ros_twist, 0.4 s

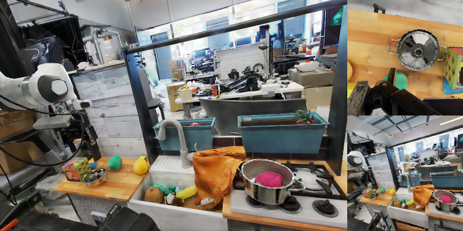R 579 248 152, -1 0 -100, -21 98 0, 88. Camera 172 -371 435, 86 41 -31, 36 -91 -18

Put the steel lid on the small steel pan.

finished: true
